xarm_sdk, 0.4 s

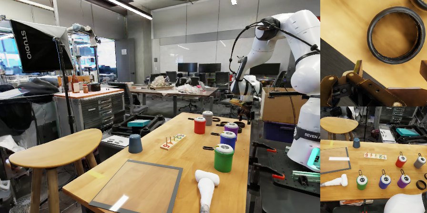R 250 -473 24, 0 2 -100, 64 -77 -2, 82. Camera 251 832 426, 46 -86 -23, -88 -48 -1
arm.set_servo_cartesian([249.8, -472.6, 24.3, -179.0, -0.6, 40.1])
arm.set_gripper_position(842)

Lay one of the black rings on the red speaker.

arm.set_servo_cartesian([249.8, -475.7, 20.0, -180.2, -0.1, 40.0])
arm.set_gripper_position(849)
